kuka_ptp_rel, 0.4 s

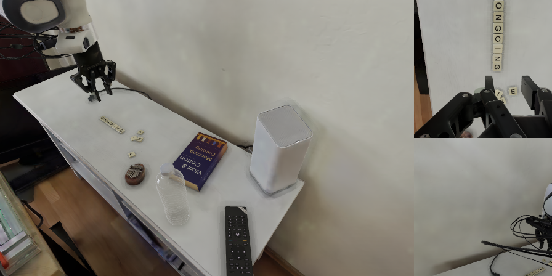R joints 35 15 -23 -150 19 163 85, 420 68 153, -1 0 -100, 100 2 -1, 34. Camera 164 -610 563, 53 48 -70, 65 -76 -3

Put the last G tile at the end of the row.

PTP_REL {A1 -0.01, A2 0.04, A3 0.01, A4 0.01, A5 0.08, A6 0.04, A7 -0.08}
GRIP(34.0)
